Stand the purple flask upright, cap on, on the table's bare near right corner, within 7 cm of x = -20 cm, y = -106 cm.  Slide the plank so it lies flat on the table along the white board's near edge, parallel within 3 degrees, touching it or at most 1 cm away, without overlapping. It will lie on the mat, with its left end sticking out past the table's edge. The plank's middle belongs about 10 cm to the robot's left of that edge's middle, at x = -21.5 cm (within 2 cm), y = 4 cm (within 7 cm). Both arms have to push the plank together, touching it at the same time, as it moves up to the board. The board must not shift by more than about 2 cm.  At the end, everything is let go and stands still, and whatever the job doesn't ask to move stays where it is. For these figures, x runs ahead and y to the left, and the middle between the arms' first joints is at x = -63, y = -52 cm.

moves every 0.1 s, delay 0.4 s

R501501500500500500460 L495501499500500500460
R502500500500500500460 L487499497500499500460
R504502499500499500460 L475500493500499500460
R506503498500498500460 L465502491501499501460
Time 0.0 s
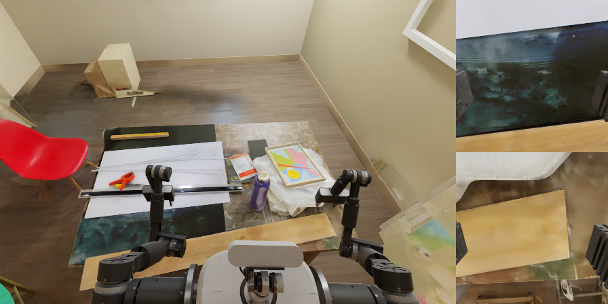C549 R633772396500600502600500497080e643761336 L416775396501600497600499501080e425763338

R509506497500497499466 L450503486501497501466
R511507497500496499486e518500493 L440504483500497501486
R514509496499496500500e521500491 L431505479500496501500
R519510495499495499500 L426505475501496501500e461503484
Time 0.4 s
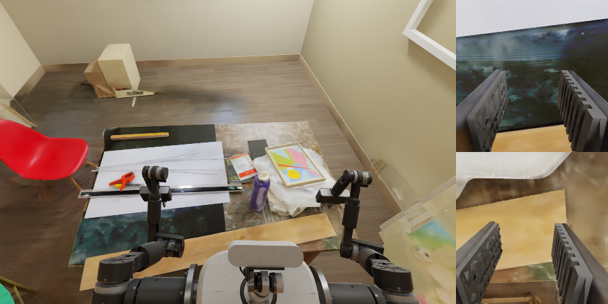C549 R634773395499600502600501499014e645761334 L409776394501600497600499502014e420764337

R520512494499494499500 L426504469501496501500e463503481
R521513494499494499500 L430504466500496501500
R520513494499495499500 L432505460500496501500
R518512494499495500500 L434505455500496501500
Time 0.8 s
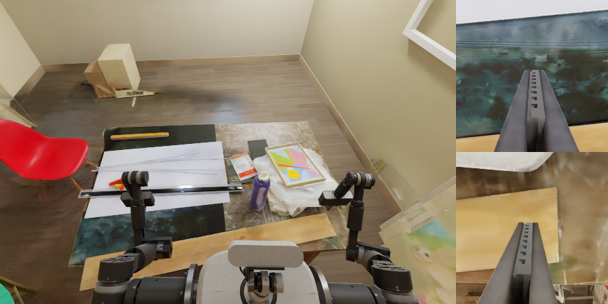C549 R640777394499600501600501507000e651762331 L384779386502600497600498504000e406766331

R515510495499496500500 L438504450500496501500
R514508496499497499500e517498491 L442504447500496501500e475503468
R511507497499497499500e516497492 L453505442501496502500e484506467
R510505497499497499500 L463506439501495501500
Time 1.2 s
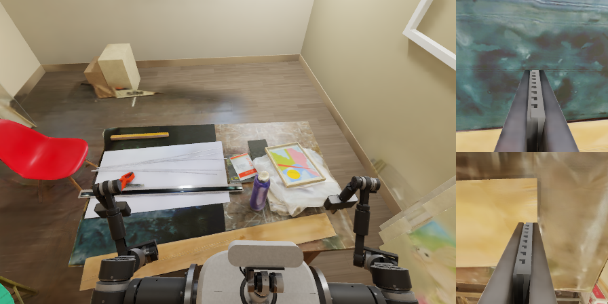C549 R647782391499600500599501516000e658763326 L357782371502600498600498509000e392768320

R506503498 L477507435500496501500
R503502499 L487507432500497501500
R501500500 L501509430500497501500
L514511432501495500500
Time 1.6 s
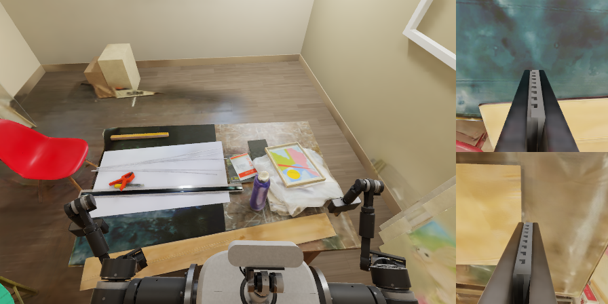C549 R652785390499600499598501521000e662763322 L338786348502600499599498514000e386771309

L527512440503495497500e563463607
L530512441503495497500e535442606
Re507497499 L527510455504495497500e509438585
Re507497499 L521506472505495497500
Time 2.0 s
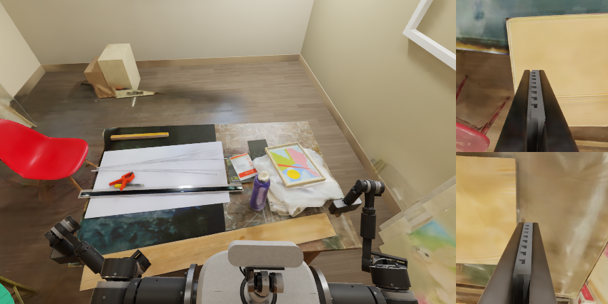C549 R653786389499600499598501521000e664763321 L334788319497600496599504515000e396770313

R502500500 L508502482503497499500
L504501490503497500500
L501500494e491482514
L501498501e495489508
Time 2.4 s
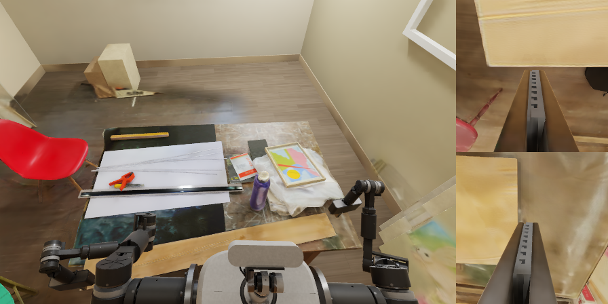C549 R653786389499600498598501521000e664762321 L343793297500600497598500518000e408754344

L500498501
hold
hold
hold
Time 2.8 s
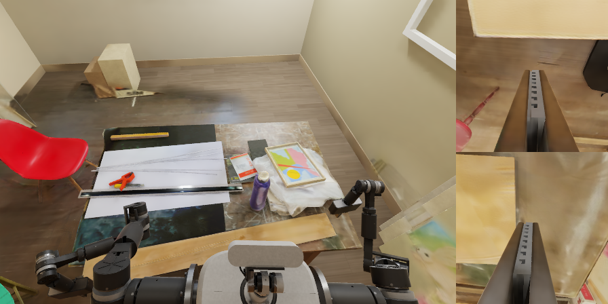C549 R653786389500600498598501521000e665762321 L344793295501600499598500520000e405746350

hold
hold
hold
hold
R501504498 L500506501
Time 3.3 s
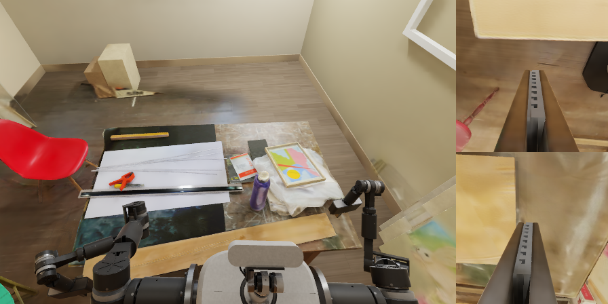C549 R653786389500600498598501521000e665762320 L344793295500600499598500520000e404746351

R501508497 L499512501
R503518493 L500521502
R504526490 L501527503
R504526489 L502520509e512497505
R503522491 L502512514e511491509
R501518495 L501507517
R500516497e505502491 L501504515
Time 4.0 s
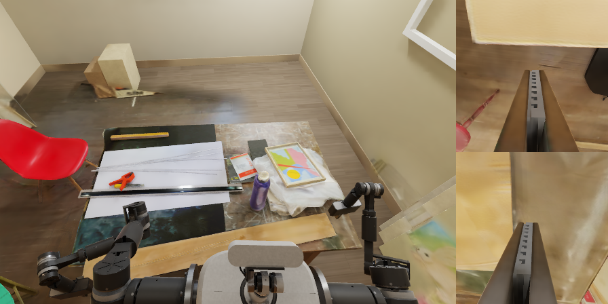C549 R654793388500600499598501521000e665764317 L343800295499600500598501521000e406746351

R497511498e504501494 L501502509
R495507497 L501501503
R488503497 L496500501e495492505
R484501497 L491500502e491490506
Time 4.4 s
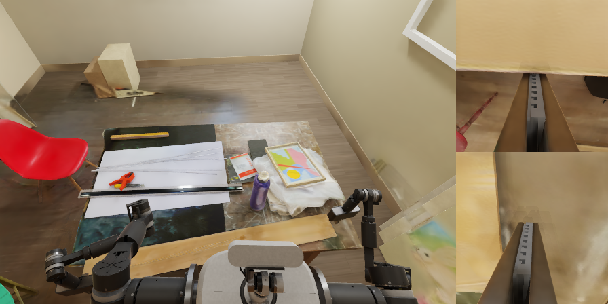C549 R654800386499600499598501521000e665767311 L344804300500600500598500521000e410744353

R480500497 L485500506
R477500496 L479500506500501500500
R467500495500501500500 L468499508
R458500494e482506503 L459499510500502500500
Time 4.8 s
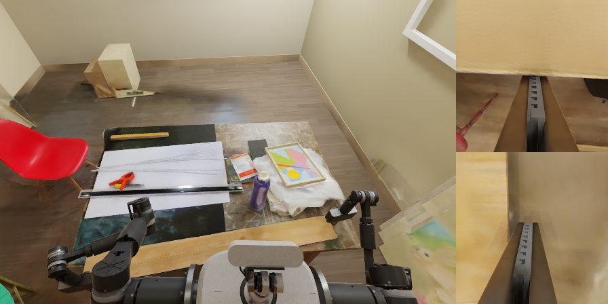C549 R651802385500600499598500521000e664768310 L343805302500600499598500520000e409742354

R450500494501501501500e478507504 L452499511
R447500493 L448499512500502500500
R444500492500501501500 L447499512e465502484
R444500492 L447499511500502501500e465503481
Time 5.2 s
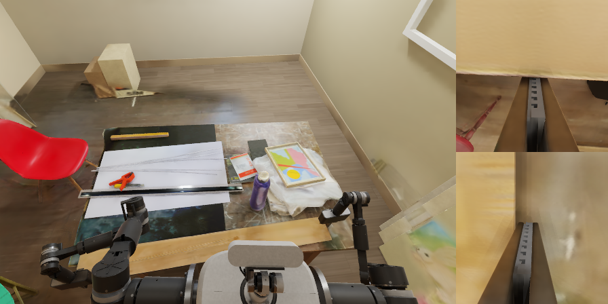C549 R638802382500600498598500519000e658770311 L331805306501600500598499519000e401741353

R444499492500501501500 L447499508499503501500
R444499492 L447499510
R443499492500501501500e470501507 L447498511500502500500
R443499492e471500507 L447498511500503500500e459492476
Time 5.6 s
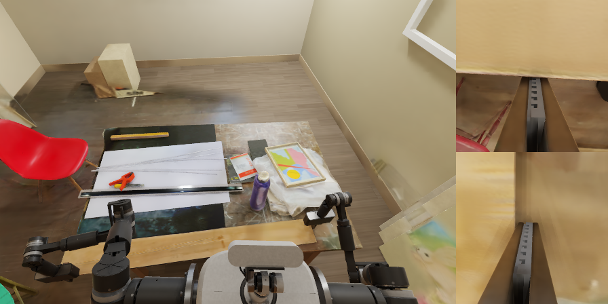C549 R617803379500600499599500516000e646773313 L310805312501600500599499516000e386739349

R445499493500501500500 L466498512e475496484
R444499492 L486498511499502500500
R443498491500501501500 L496499515500502500500
R443498492 L499500518500502500500
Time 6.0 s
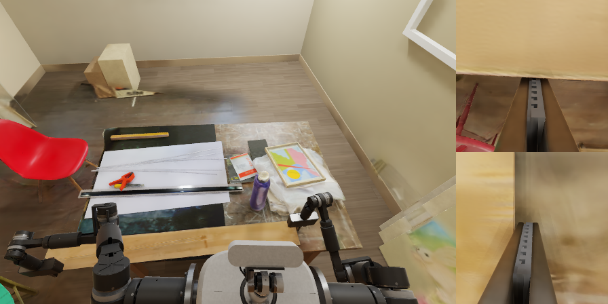C549 R595803376500600498599500513000e632775315 L288805319501600501599499513000e373737343

R444499492500501501500e467495504 L500500518500502500500
R445499491e468494504 L500500517500503500500
R455498493500500501500 L500500513
R461498494 L500500510
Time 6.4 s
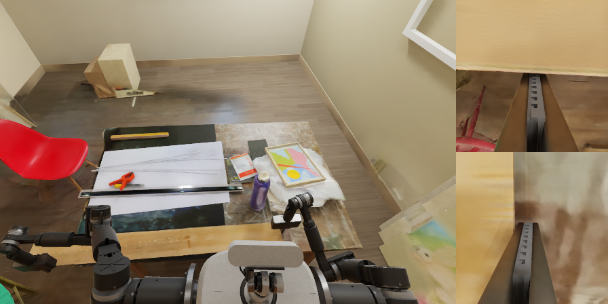C549 R573803373501600498599499510000e617774316 L284805323500600499599500511000e368735341

R474499496500501500500 L501500506
R483499497 L501500504
R492499499e501498505
R497499499e505499505
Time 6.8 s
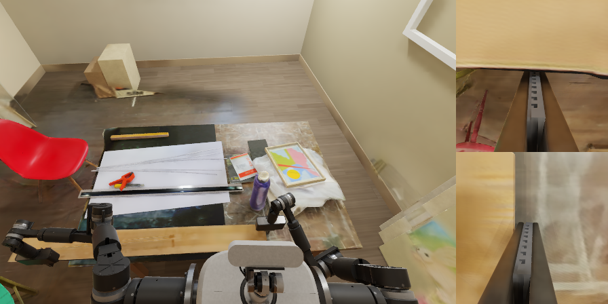C549 R555803371500600498600500508000e606772317 L284805329500600499600500508000e369734342

hold
hold
hold
hold
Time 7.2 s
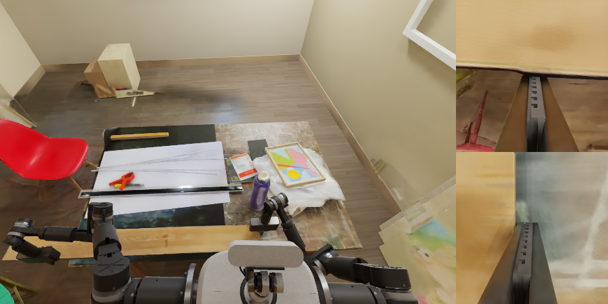C549 R550802370500600498600501508000e602771318 L284805330500600500600500508000e369734343

R502495500501500500500
R505490501503500501500
R507476502506501501540
R508465502508502500540
R502450506511504500540e503488522
R498440508512505501540e498481530
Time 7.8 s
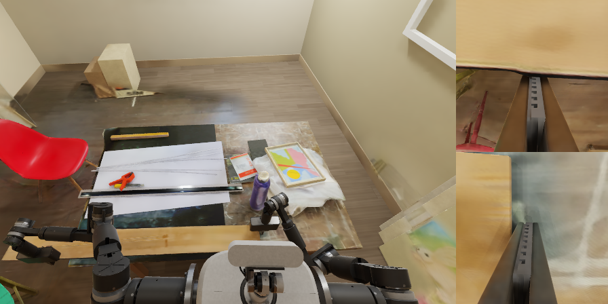C549 R550800370499600500600501508000e604771319 L284805330500600500600500508000e369734343

R496432511514503501531
R495430511514503501513
R493429510514501501500
R496428512514499499500
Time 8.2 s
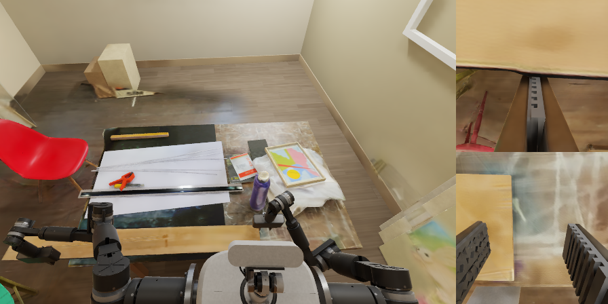C549 R553781371500599514600500502067e605766327 L284805330500600500600500508000e369734343

R499429519515499498500
R496429521516499499500e499436544
R495437529512500500500e498442534
R495443537508500500500
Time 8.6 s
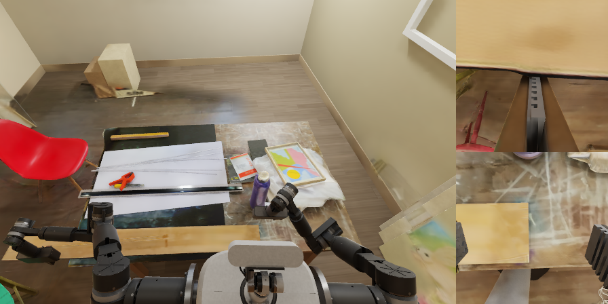C549 R550753374500595531600501499079e606749346 L284805330500600500600500508000e369734343

R496455546499500500500
R495464552492500500500
R497475548491501500500
R498483542493501500500
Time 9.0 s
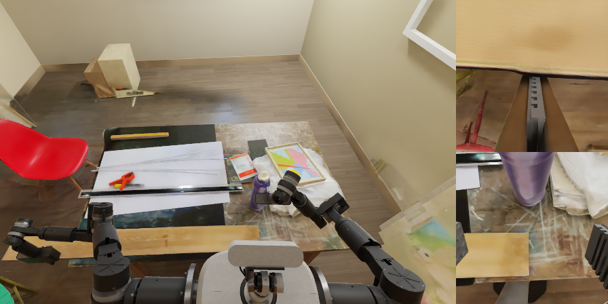C549 R549728386501589546600500499079e607726363 L284805330500600500600500508000e369734343

R499491528495501500500
R500494517
R499497508
R500499502
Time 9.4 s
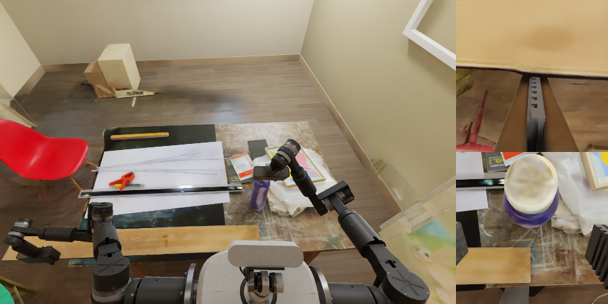C549 R547717406500593536600500500079e606712368 L284805330500600500600500508000e369734343

hold
hold
R500505501
R500510502
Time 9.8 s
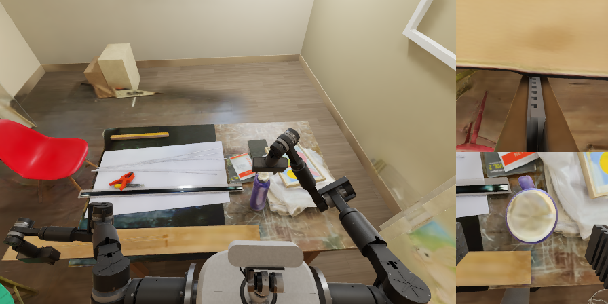C549 R547716410500594534600500499079e605708369 L284805330500600500600500508000e369734343

R501522504
R502532505
R502533505
R502529504
R501525504
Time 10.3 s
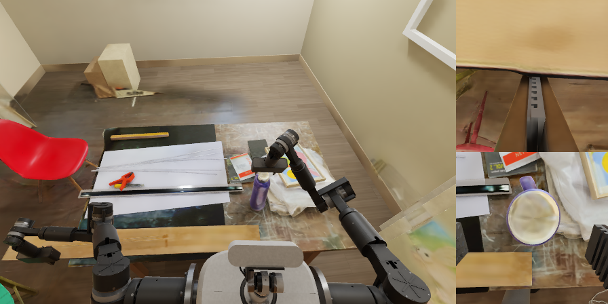C549 R547720411500594534600500499079e606711368 L284805330500600500600500508000e369734343

R501523504
R501518502
R501515502
R501508501499500500460
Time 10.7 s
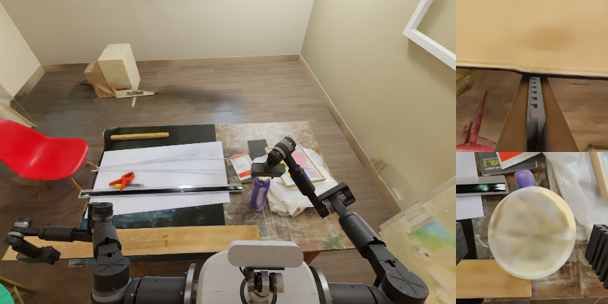C549 R547731413500594534600500499079e609718366 L284805330500600500600500508000e369734343

R501503500499500500460
R500500500500500500460
R500500500500500500460
R500500500500500500460
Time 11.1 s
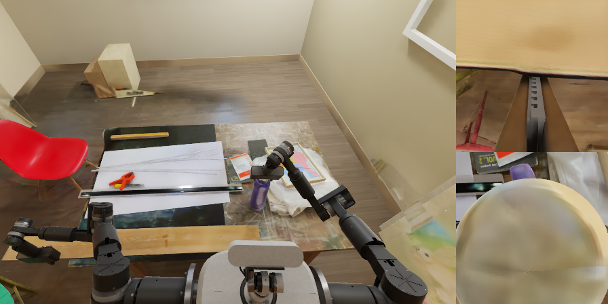C549 R547737414500594534600500499064e610722365 L284805330500600500600500508000e369734343

R500500500500500500460
R500495499
R500490498
R499481497
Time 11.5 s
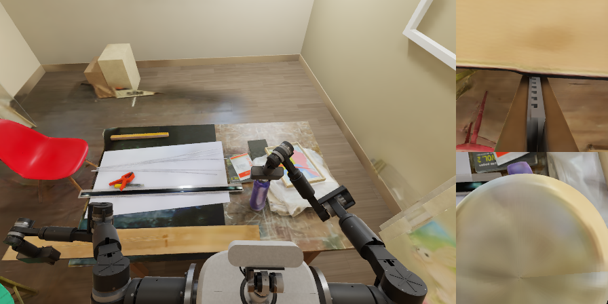C549 R547737414500594534600500499062e610722365 L284805330500600500600500508000e369734343

R499472496
R499475497
R499483498
R499492499
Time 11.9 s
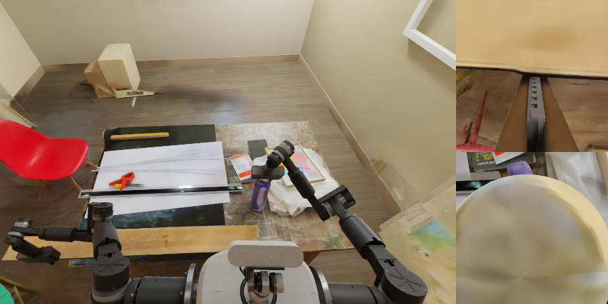C549 R548734413501594533600499499062e609720366 L284805330500600500600500508000e369734343

R499497500
hold
hold
R503499497
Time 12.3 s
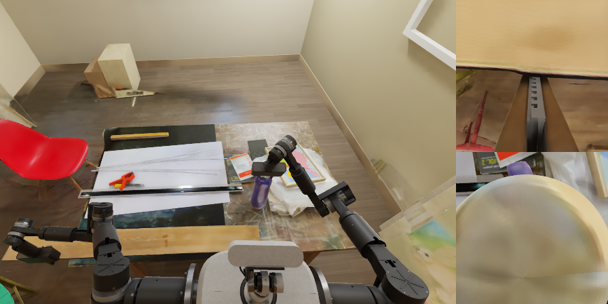C549 R548727412501594533600500499062e608716367 L284805330500600500600500508000e369734343

R507499495
R515499490
R521500484
R531500477
R538500473
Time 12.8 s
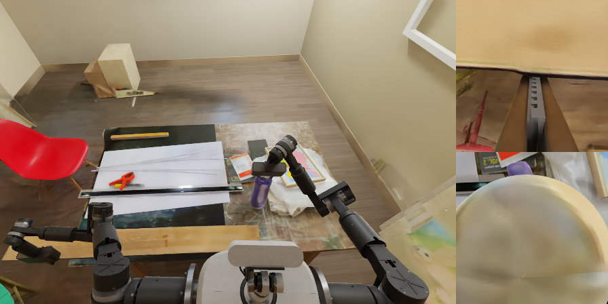C549 R548727411500594533600500500062e609716367 L284805330500600500600500508000e369734343

R544499472
R548499471
R551500474
R553500477
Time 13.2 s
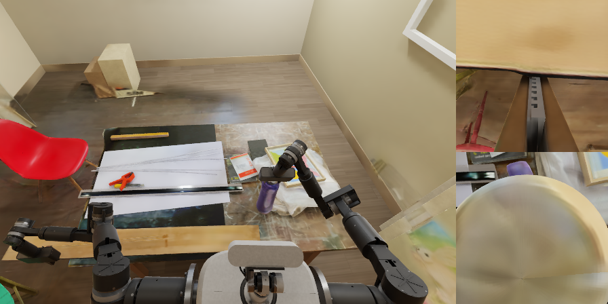C549 R560726401500594533600500500062e617720366 L284805330500600500600500508000e369734343

R556500481e646398493
R570498488502501497490e659349466
R581495494502504495490
R579493498502504497490
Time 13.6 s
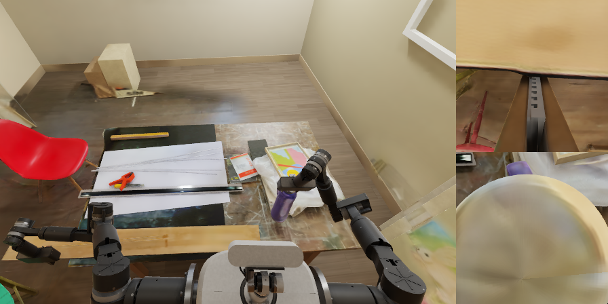C549 R577726388496595532600503501061e640713362 L284805330500600500600500508000e369734343

R570494498502503499490
R569495497501503499490
R566496497
R564499496
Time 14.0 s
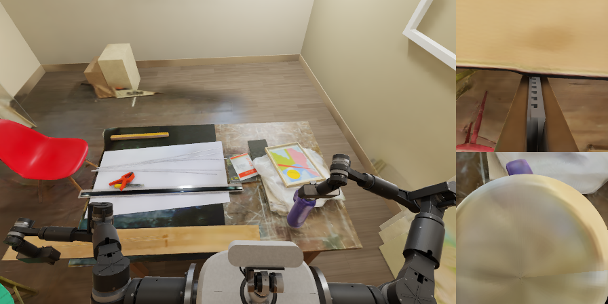C549 R602727383498595532600502502061e686674347 L284805330500600500600500508000e369734343

R559500495e533506442
R556500495
R547500497
R538502497
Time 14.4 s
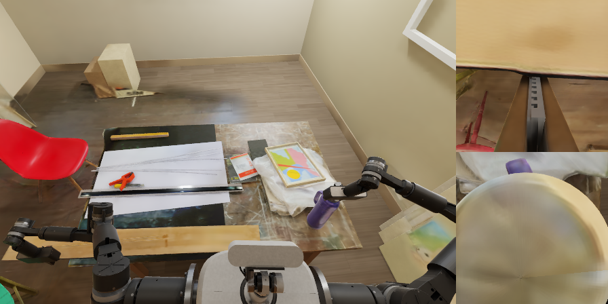C549 R629726381500594533600500502061e705663321 L284805330500600500600500508000e369734343

R528508499
R522514501
R516519501
R512522501
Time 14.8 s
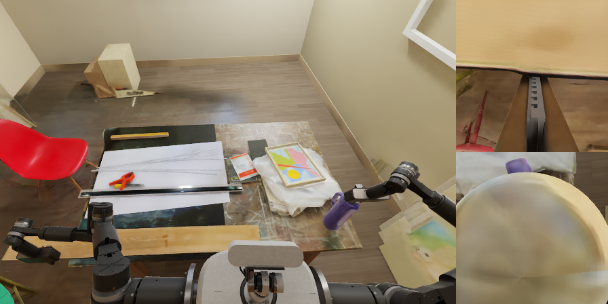C549 R648726380500594533600500501061e714666304 L284805330500600500600500508000e369734343

R507518500
R503513500e500495497
R501509500e499493498
R501506500
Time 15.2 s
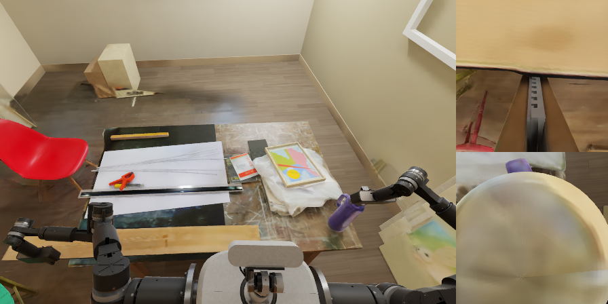C549 R655733380499594534600501500061e717669297 L284805330500600500600500508000e369734343

R500503500501500500519
R500501500500500500519
R500501500500500500514
hold
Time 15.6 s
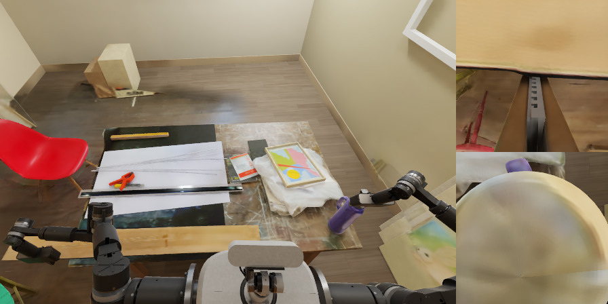C549 R656737380500594533600501500061e717668296 L284805330500600500600500508000e369734343

hold
hold
hold
hold
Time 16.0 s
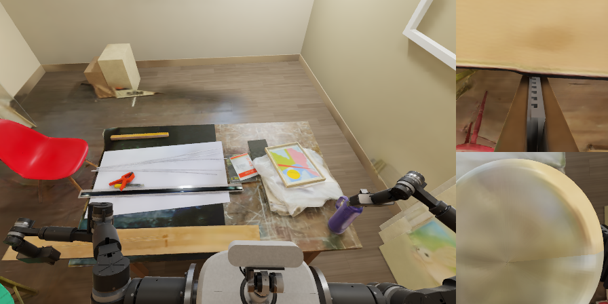C549 R656737381500594534600501500080e717668296 L284805330500600500600500508000e369734343

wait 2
R500495498
R500490496
R500478493
R500468490
R497467491
R494470492
R484480494
R476489497e493483515
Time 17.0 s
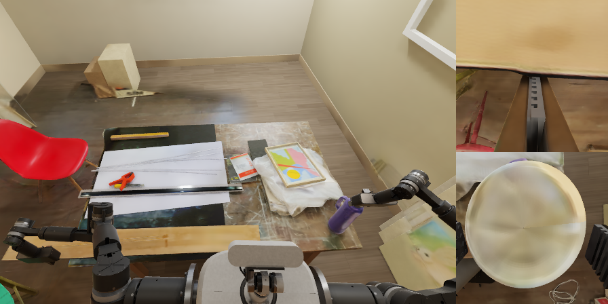C549 R655729377500594533600501500080e717667295 L284805330500600500600500508000e369734343

R463499497e486470525
R453504498
R441510497
R435512496
